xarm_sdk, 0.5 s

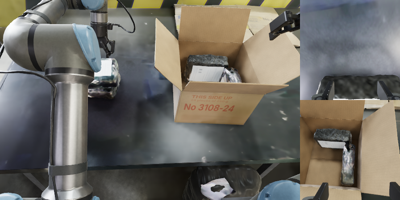R 378 -393 422, 48 -2 -88, -1 -100 2, 87. L 708 196 73, -41 6 -91, -14 -99 0, 66. Camera -117 18 761, 64 -5 -77, -5 -100 3
right.set_servo_cartesian([377.7, -392.9, 422.0, 178.9, -28.8, 0.0])
right.set_gripper_position(845)
left.set_servo_cartesian([708.2, 195.7, 72.8, -179.9, 24.2, -8.0])
left.set_gripper_position(640)

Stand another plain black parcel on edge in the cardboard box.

left.set_servo_cartesian([695.3, 196.1, 51.8, -179.7, 27.3, -8.4])
left.set_gripper_position(848)
